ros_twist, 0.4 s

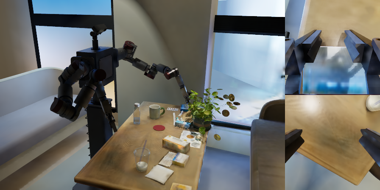R 317 -470 164, 31 0 -95, 60 -77 20, 82. L 640 382 24, 41 7 -91, 20 -98 2, 37. Camera 936 -1680 880, -32 88 -34, 94 34 0

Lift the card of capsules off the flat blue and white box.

right_twist: {linear: {x: 0.000, y: 0.000, z: 0.000}, angular: {x: 0.00, y: 0.00, z: 0.00}}
right_gripper: {position: 0.082}
left_twist: {linear: {x: -0.035, y: 0.020, z: -0.002}, angular: {x: -0.02, y: 0.01, z: 0.39}}
left_gripper: {position: 0.036}
